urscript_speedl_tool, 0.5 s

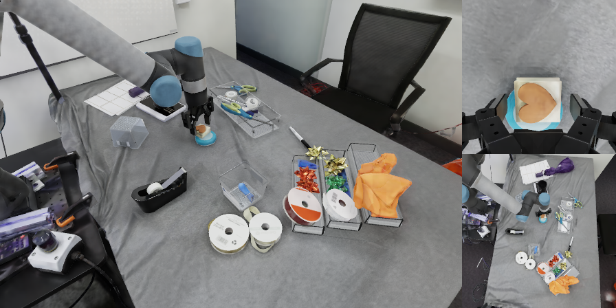R -131 555 752, 0 100 0, 58 0 82, 68. Camera 599, -3 68 74, 100 4 0

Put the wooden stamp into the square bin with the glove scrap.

speedl(in_tool([0.000, 0.000, 0.001, 0.00, 0.00, 0.00]), a=5)
rq_move(63)
